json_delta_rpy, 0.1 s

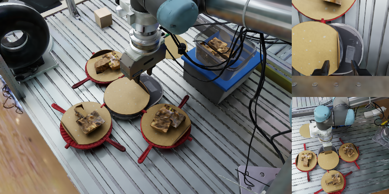R 553 42 94, 0 0 -100, 0 -100 0, 43. Camera 141 399 729, 44 -39 -81, -65 -76 2

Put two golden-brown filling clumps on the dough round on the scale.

{"arm": {"position": {"x": -7.5, "y": -13.0, "z": 14.2}, "rotation": {"roll": 0.0, "pitch": 0.0, "yaw": 0.3}, "grip": 0.78}}
